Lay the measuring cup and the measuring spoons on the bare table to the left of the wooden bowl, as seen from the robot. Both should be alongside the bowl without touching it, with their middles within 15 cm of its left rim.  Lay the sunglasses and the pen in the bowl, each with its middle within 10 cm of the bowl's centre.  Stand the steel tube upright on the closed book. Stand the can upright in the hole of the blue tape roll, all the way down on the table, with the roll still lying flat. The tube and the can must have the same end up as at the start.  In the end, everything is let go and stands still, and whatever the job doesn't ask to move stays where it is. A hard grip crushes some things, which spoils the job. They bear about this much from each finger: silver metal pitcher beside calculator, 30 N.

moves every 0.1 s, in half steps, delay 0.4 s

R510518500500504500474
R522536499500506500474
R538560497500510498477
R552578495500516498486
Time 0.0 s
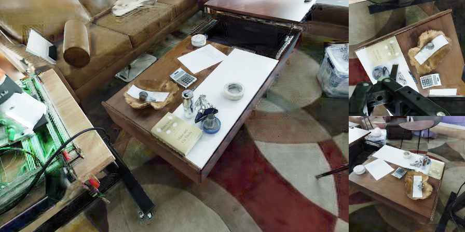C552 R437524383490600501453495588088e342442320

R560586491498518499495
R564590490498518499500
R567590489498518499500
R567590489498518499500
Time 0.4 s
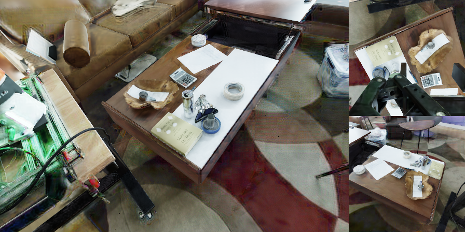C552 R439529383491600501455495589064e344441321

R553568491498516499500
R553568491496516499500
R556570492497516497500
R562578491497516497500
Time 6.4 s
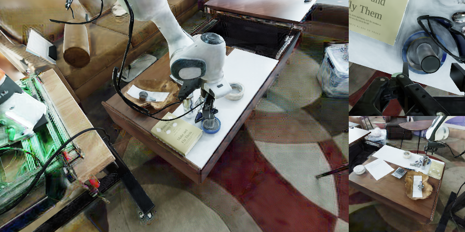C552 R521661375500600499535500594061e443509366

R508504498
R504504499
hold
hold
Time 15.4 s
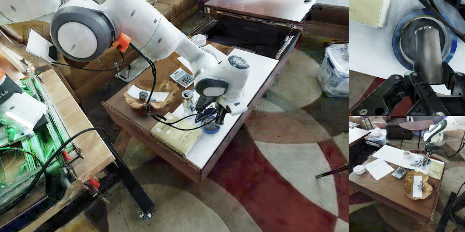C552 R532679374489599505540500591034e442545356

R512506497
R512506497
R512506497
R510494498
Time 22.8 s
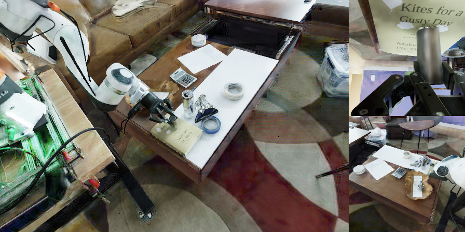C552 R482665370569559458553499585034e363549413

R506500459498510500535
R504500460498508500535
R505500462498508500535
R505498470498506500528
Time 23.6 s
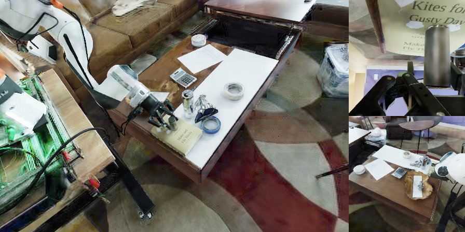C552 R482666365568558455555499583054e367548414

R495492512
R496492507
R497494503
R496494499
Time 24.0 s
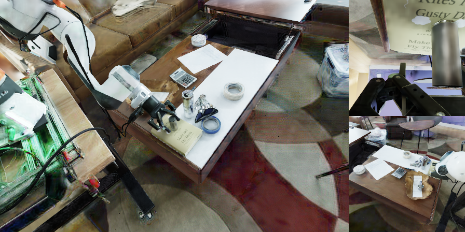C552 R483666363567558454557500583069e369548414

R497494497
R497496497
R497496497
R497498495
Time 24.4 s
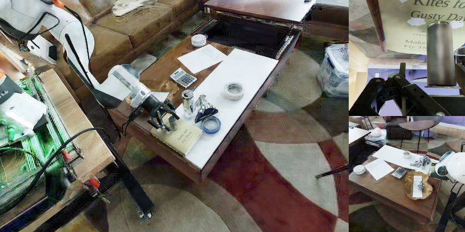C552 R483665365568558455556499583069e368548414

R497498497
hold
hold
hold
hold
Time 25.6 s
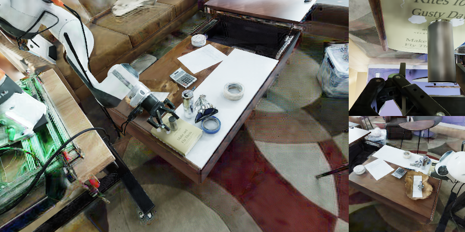C552 R482664365568558455556499583069e368546415

R438476575517492537500
R436482576518494539500
R454488555514496530500
R452496557514496530500
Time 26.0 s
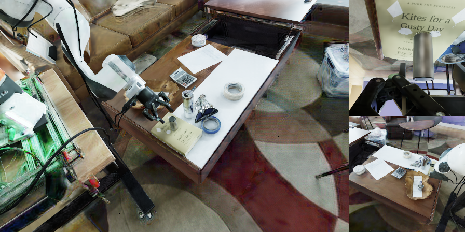C552 R475662375562568462553500585069e368536417

R446504565516494531500
R436510576517492535500
R450508558513494528500e566430486
R454508563515494529500
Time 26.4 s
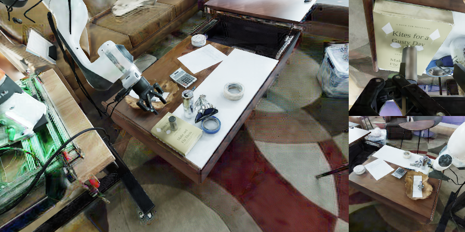C552 R468659384554578468550501587069e373524419

R453508567515494529500
R445512576518494533500
R460508562515494525500
R463508567515492525500
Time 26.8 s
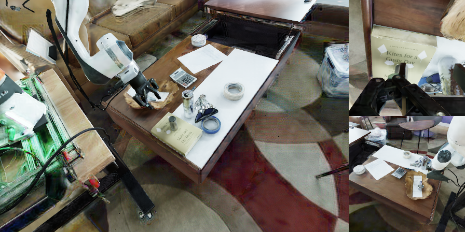C552 R460660394542587475547502588069e381512418

R462510571513492526500
R452516580514492530500
R466514564512494522500
R472510563512494522500
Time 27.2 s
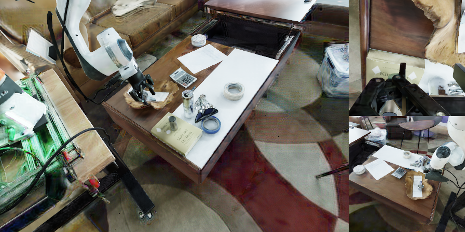C552 R452660403531594483545502589069e391504415

R474512554511492520500
R468516553509492520500
R471516550509494518500
R478516543508496517500
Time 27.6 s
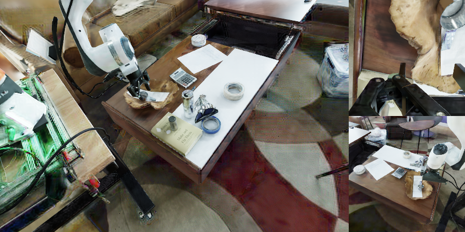C552 R445661413519598490542501591069e402498409

R485514531505496511500
R487514524504496509500e528510481
R486516520502496508500
R484516518502498508500
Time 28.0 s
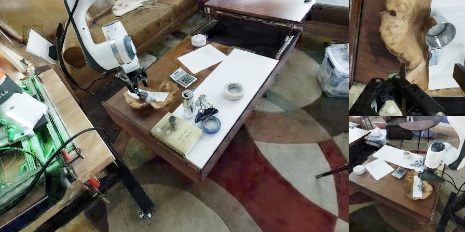C552 R440662420510599495539500592069e412495402

R482518519502500510500
R484516518502500510500
R488516517502502510500
R491516515502502508500
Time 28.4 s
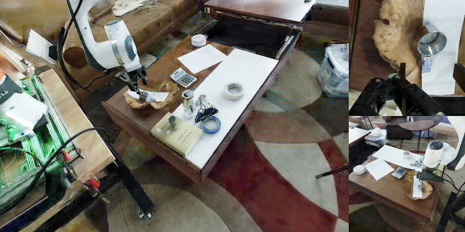C552 R439662423506600498537499593069e416495399

R494516510e509514496
R495516505
R493516504
R488518501
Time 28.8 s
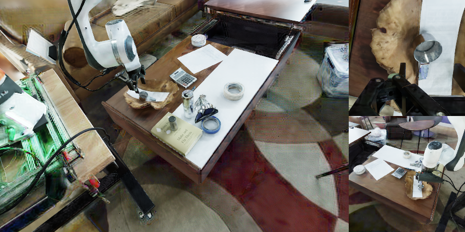C552 R436662426502600500536499593069e420495396

R487518497
R487518497
R491516496
R495512497
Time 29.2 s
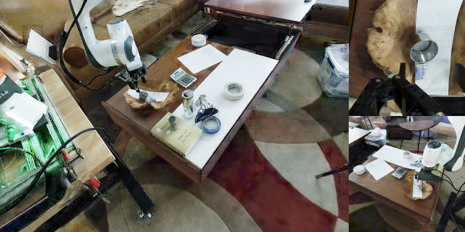C552 R437662428502600501536499593069e421495395

R500506500
R503502503
R503500505
R505500505
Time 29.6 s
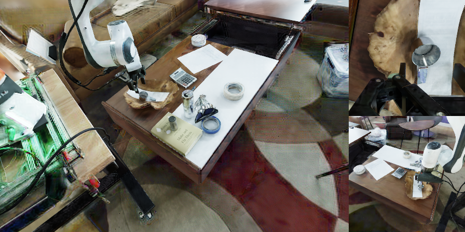C552 R435664427500600500537500593069e421496396

R505500505
R503500505
R503500503
hold
hold
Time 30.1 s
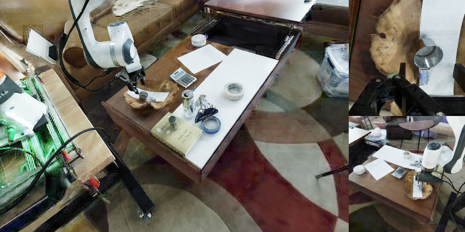C552 R435664427500600500537500593069e421497396

hold
hold
R499526502
R500550506
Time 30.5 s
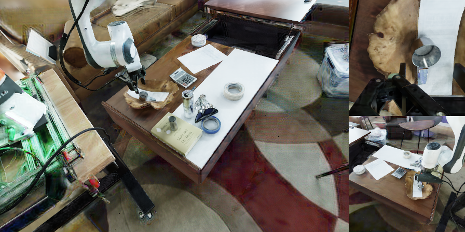C552 R435664427500600500537500593069e421497396

R500572506
R500586508
R504580507
R506568507
R508548508
R508532508
R508518508
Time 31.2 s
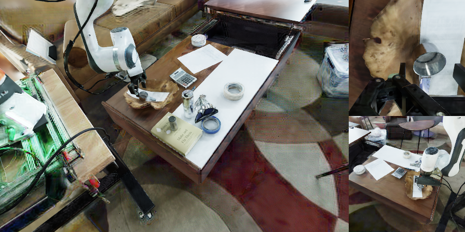C552 R434672427500600499536501593069e421504398

R508508506
R508504506
R505500505
R505500503503502497460
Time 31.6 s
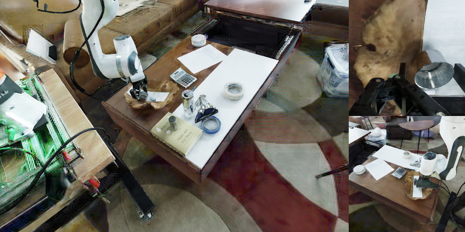C552 R434680428499600499536501593069e421511399

R505500503503502497460
R502500501502502500460
R498500500500504500460
R498500500500504500460
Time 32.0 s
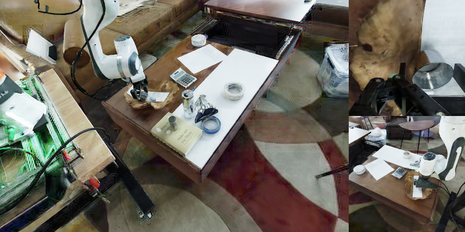C552 R435680428500600499536501593067e421512399

R498500500500504500460
R498500500500502500460
hold
hold
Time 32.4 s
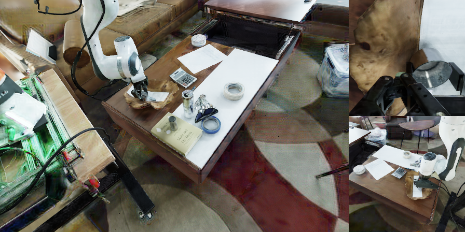C552 R435680428501600500536500593053e420513399

hold
hold
R498478499
R500456498
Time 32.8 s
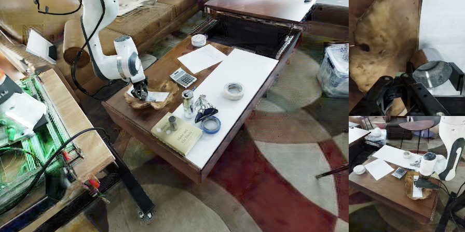C552 R435680429501600500538500593053e420512399

R500416498
R499378494
R498388492
R493410487
R489442480
R486466479495498503490
R488478478495498503490
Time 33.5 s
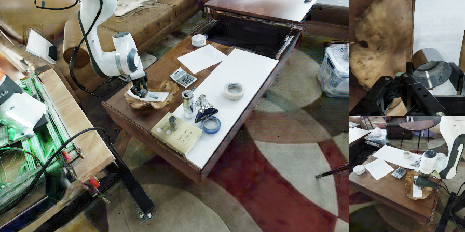C552 R436676430501600501538498593053e420509399

R492480483495498503490
R495480489
R500480494
R503486495
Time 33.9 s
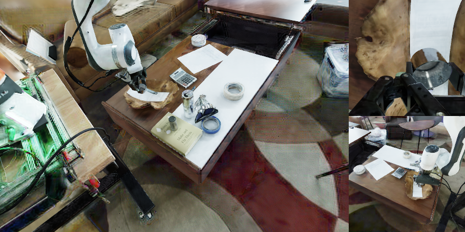C552 R436667430502600502539497592053e419500398

R501494498e498494500
Re495500505
R498506500
R497506503
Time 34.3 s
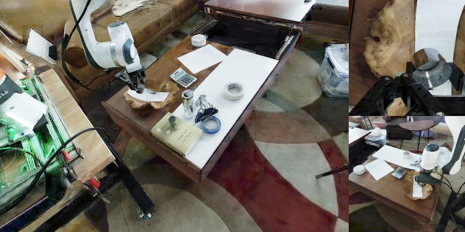C552 R435665429501600500538500592053e420498397

R499506504
R501506504
R501506504
R501506504
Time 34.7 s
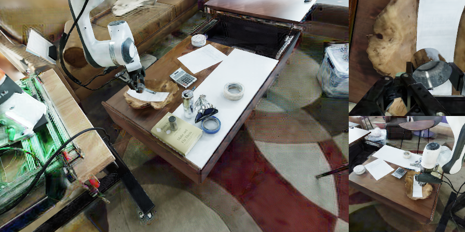C552 R435664428500600500538500593053e420496396

R502506501
R502506500
R504506499
R504504499
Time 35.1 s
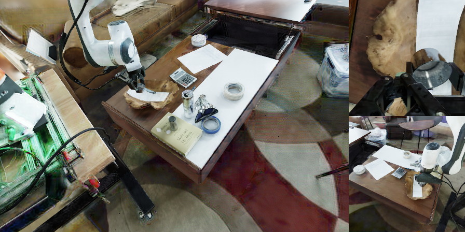C552 R435664428500600500538500593053e420496397

R504504501
R503502503
R503502503
R501502504
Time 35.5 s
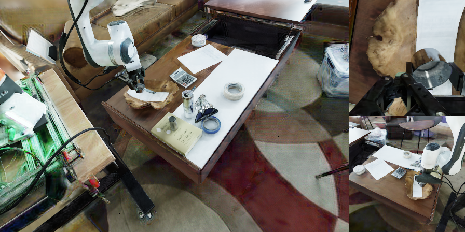C552 R435664428500600499538501593053e419497397

R503502503
R488500509500484500490
R473498517500470500490
R460498522500456498490
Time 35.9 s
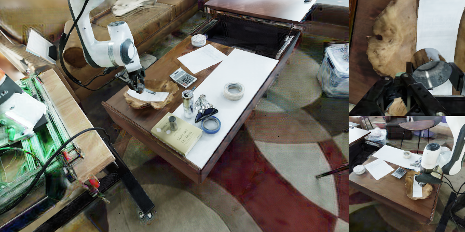C552 R435665428500600500538500593053e419497397

R450496525500448498490
R448494523500444498490
R448494521500442500490
R449492519500442500490
R453492518500442500490
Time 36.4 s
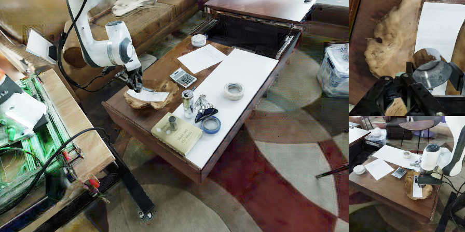C552 R432665430500600500528500596053e418497398

R455490517500442500490
R455490519500442498490
R456488521500442498490
R454486524500442498490
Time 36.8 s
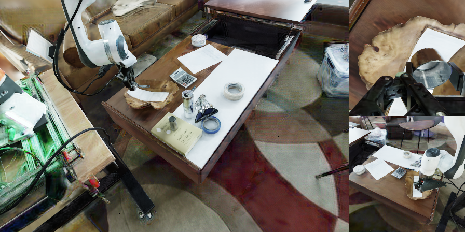C552 R423664434500600500500500600053e413497402

R454486524500442498490
R456486523500442498490
R456486523500442498490
R456486523499442496490e475486508
